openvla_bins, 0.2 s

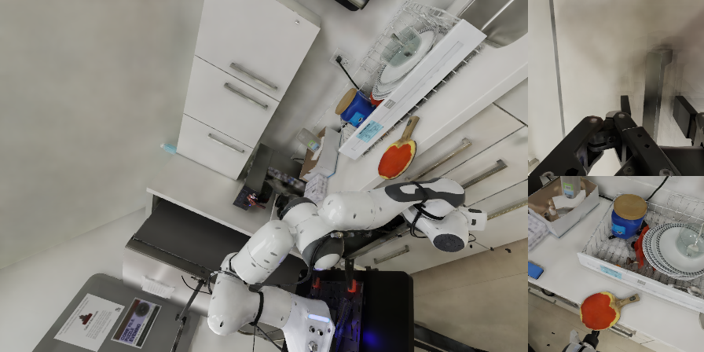R 745 70 847, 63 -36 69, -67 -71 23, 45. Camera 542, -89 -43 -15

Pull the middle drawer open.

128 127 129 128 128 128 13
